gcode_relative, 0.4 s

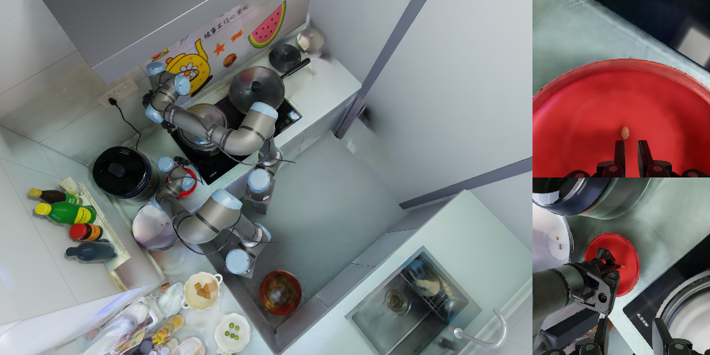R 483 -332 349, -6 47 -88, 11 -87 -47, 40. L 448 -144 49, -1 0 -100, -99 12 1, 14. Camera -124 130 1582, 6 -26 -96, -97 -24 0

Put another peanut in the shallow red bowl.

T1 G91 G1 X0.0 Y0.0 Z0.0 A0.0 B0.0 C0.0 S40.3
T2 G91 G1 X-28.4 Y55.2 Z64.3 A-1.6 B-0.4 C17.2 S13.9
